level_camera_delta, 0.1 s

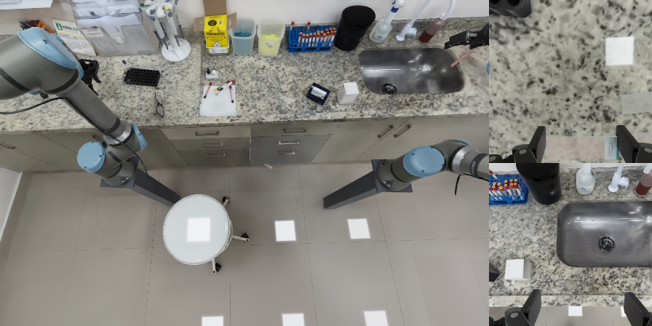R 754 640 658, -1 88 47, 100 1 0, 87. L -799 1005 771, 0 100 1, 1 1 -100, 74. Camera 1039, -1 95 32, 100 1 0

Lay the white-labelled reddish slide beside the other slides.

R500500500 L416511442499492500499
